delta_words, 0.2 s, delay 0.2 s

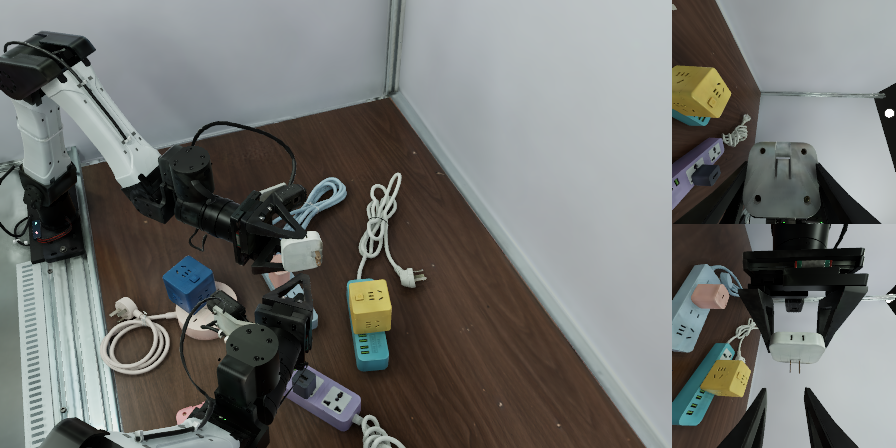R -44 704 536, 27 7 96, 4 -100 6, 38. L -52 694 605, 89 2 -45, 2 -100 0, 64. Camera 896, 0 73 69, 100 0 0

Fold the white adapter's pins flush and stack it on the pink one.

R right 12 up 12 away 16 tipaway 2 cw 2 tipright 2 open 1 L down 3 tipaway 0 close 41
